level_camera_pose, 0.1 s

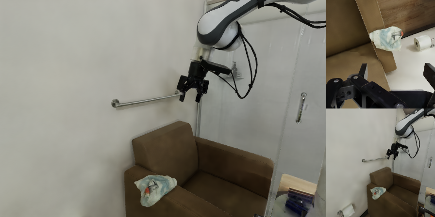R 115 130 670, -20 98 4, -84 -15 -52, 87. Camera 456, 0 23 97, 100 -2 0
R529533418480598504416485448087

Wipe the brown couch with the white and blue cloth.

R516553423480598509403482481088
